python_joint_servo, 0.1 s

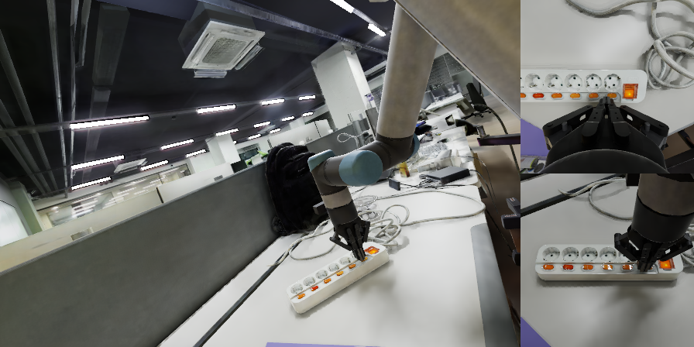R joints -209 -70 126 -147 -90 4, 469 -104 63, -1 0 -100, -54 -84 0, 1. Camera 181 413 407, 72 -69 -5, -66 -65 -38
arm.servo_j([-3.641, -1.214, 2.207, -2.558, -1.574, 0.066])
arm.gripper.move(0.001)

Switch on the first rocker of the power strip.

arm.servo_j([-3.642, -1.193, 2.211, -2.585, -1.574, 0.065])
arm.gripper.move(0.000)
